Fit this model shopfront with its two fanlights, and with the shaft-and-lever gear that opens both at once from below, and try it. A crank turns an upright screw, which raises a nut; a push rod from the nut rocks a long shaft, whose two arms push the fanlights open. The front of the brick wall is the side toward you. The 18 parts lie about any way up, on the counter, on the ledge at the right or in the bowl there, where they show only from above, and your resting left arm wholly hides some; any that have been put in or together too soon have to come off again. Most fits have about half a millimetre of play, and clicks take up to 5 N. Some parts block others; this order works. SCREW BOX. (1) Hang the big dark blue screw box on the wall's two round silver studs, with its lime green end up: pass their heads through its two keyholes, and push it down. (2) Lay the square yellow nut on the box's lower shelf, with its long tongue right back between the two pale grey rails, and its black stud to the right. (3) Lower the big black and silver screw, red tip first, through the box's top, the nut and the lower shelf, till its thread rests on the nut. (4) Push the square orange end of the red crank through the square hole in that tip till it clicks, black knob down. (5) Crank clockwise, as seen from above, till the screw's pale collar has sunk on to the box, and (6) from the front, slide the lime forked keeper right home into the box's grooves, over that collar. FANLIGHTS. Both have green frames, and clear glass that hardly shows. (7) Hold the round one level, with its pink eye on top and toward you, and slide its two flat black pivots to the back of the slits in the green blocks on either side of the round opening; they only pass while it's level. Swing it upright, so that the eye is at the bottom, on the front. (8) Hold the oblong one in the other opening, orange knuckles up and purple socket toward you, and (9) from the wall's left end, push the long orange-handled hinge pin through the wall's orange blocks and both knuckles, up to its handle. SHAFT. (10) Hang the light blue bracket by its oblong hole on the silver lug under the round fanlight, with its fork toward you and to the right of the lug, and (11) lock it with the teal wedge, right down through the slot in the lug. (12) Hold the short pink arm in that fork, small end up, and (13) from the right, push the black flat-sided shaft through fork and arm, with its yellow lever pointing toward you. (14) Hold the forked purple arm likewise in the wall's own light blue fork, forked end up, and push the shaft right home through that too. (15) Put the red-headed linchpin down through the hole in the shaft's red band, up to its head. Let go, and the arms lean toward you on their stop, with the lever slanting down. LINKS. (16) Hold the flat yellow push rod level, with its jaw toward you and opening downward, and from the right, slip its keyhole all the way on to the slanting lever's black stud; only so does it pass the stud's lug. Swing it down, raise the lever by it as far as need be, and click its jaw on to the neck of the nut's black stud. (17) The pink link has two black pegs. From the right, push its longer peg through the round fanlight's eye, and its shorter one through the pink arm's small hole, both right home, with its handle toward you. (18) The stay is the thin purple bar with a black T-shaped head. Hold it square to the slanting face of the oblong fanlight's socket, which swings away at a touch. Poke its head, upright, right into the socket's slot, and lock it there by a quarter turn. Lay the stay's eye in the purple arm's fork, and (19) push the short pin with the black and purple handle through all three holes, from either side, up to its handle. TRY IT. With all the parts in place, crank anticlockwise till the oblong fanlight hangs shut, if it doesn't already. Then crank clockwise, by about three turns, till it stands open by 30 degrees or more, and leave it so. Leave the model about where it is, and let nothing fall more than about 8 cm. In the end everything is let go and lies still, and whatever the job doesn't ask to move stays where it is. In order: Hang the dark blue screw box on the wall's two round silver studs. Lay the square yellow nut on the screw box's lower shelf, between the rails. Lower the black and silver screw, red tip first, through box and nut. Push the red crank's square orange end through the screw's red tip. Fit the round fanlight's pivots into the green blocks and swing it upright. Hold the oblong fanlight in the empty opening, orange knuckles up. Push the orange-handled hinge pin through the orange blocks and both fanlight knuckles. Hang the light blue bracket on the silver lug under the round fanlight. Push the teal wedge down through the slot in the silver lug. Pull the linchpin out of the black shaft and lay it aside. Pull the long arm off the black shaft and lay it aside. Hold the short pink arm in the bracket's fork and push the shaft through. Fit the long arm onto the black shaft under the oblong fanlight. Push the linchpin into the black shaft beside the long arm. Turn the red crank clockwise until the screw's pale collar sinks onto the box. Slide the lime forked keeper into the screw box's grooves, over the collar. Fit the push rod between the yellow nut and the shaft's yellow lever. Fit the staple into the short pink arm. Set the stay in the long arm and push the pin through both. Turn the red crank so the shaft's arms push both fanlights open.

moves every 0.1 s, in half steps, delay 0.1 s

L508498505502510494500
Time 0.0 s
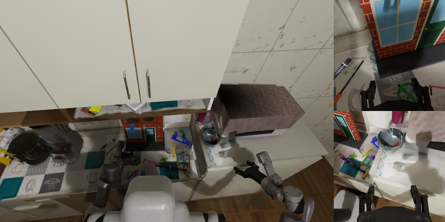C551 R599711334470559575592499538072e600716221 L435778387512559580599502484073e404765264

L515498509505520488500
L517500515506530482500
L524500520508540477500
L520500526510544475500e422446523
L522502526510546473500e440454539
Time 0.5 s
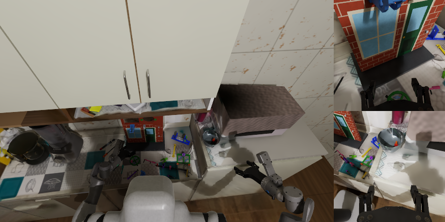C551 R599711334470559575592499538072e600716221 L443776390544548576589486456073e394759266

L522504526512544475500
L524502528512544473500
L522500526510540475500
L518500528510532479500
L516500521507522485500
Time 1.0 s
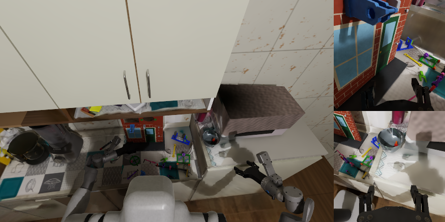C551 R599711334470559575592499538072e600716221 L452775396583522551556474421073e388753280

L511500515505514490500
L505498508502508494500
L502500504
hold
hold
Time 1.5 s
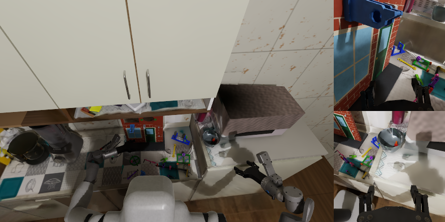C551 R599711334470559575592499538072e600716221 L453775398587517546549473417073e390754288

hold
R494494496505502510460
R491490491510502521460
R483488491515504533471e466528477
R477484492518506544490e456536474
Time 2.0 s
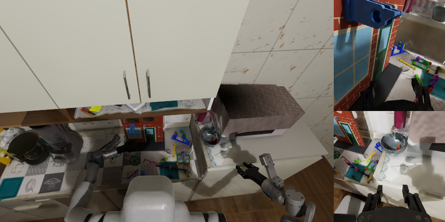C551 R596710333464551578592508538037e597720220 L453775398587517546549473417073e390754288

R472494496518506548500
R462496501520506550500
R449500512518504554500e442562493
R442502519518500554500e443546489
R431518528509498555500
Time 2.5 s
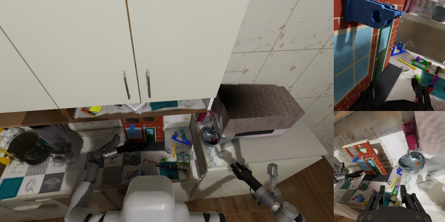C551 R585708334451514586580546538031e583735217 L453775398587517546549473417073e390754288

R421522535505496557500
R404528548500490552500e470520499
R393534557496488550500e494504499
R385550560485484541500
R383548560481482533500
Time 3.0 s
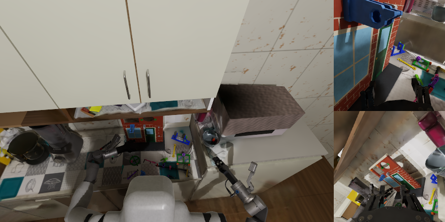C551 R562716348445493583549577539031e578742220 L453775398587517546549473417073e390754288

R385548560480480522500
R386550561479480514500
R390556561475480506500
R394560561474480500500
R400564562473482490500
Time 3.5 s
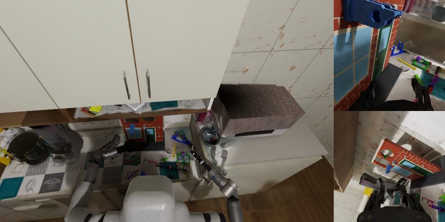C551 R535731364433504574535590527031e589747238 L453775398587517546549473417073e390754288

R402568564473484484500
R410574567474486476500
R418578567474488470500
R432578573475492464500
R439580577475496458500
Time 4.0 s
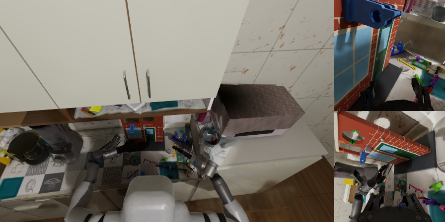C551 R516752379431536563552585508031e596750268 L453775398587517546549473417073e390754288

R453576578478500454500
R463574577480502452500
R481568577482508452500
R496564576484512450500
R510556575488516451500
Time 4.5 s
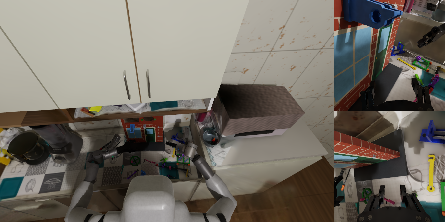C551 R510776400464577553586549487031e581749304 L453775398587517546549473417073e390754288

R518552572490520451500e438460589
R531544565490522453500e443454579
R543534564492522453500
R544524554495524461500
R548514548497522464500
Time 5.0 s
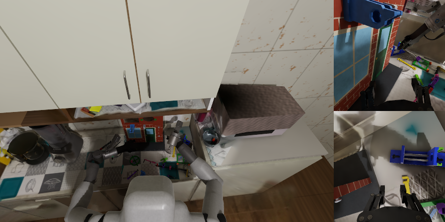C551 R518789415508588548593511465031e567739323 L453775398587517546549473417073e390754288

R539514539500512474500e480432546
R521518532503504488500
R511516515
R504506502
hold
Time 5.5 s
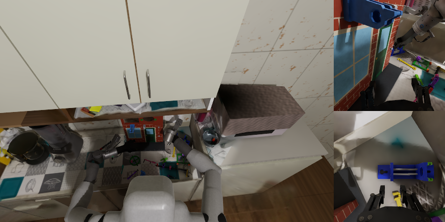C551 R523792421521586547591500459031e564729331 L453775398587517546549473417073e390754288

hold
R501510506
R503520512498500500500
R507526515
R507524515496500500500
R507518511498500498484
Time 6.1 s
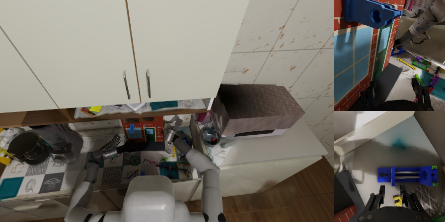C551 R524796423520586546592500460031e562729331 L453775398587517546549473417073e390754288

R505514508500500498484e493486507
R501510506500500500476e497486508
R505502506500500498484
R502500502500500500494
R500500502500500500495
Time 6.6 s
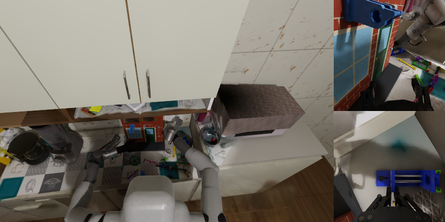C551 R525799425521587545591499460006e560727332 L453775398587517546549473417073e390754288

R500500500500500500495
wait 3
R500484496
R501468492
R499452494
R499444492
R495450492508484505495
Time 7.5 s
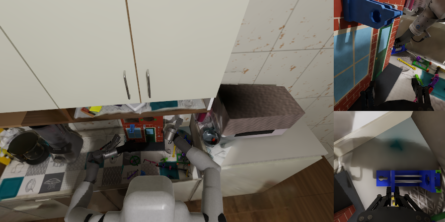C551 R525791422521587545591498460006e566725331 L453775398587517546549473417073e390754288

R493460491513470507495
R496468482520460506495e593482472
R492470473524454504495e596480462
R497466470526452498495
R491466467526452496495
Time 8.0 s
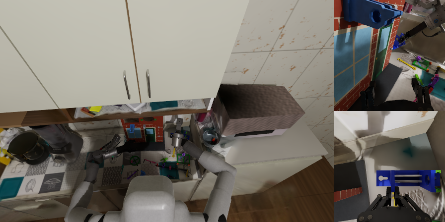C551 R522782419500578562599507492006e583722326 L453775398587517546549473417073e390754288

R489472461527452494495
R489474461529454492495
R491476459529456486495e552496450
R489478459529458484495e544496452
R487478459530462482495
